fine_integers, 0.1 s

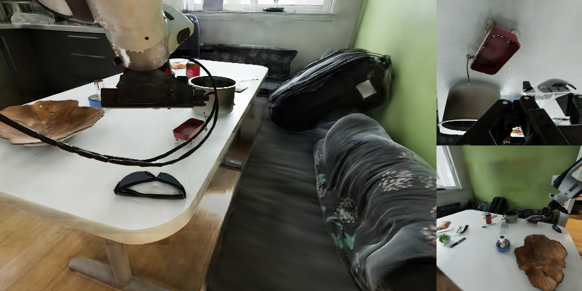R 581 -76 123, 45 46 -76, -71 71 1, 32. Camera 280 -503 309, 67 55 -50, 65 -76 4
58102,-7635,12253,-9468,22838,3539,3197

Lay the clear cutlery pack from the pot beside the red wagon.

54279,-6658,9264,-9649,22826,3420,38
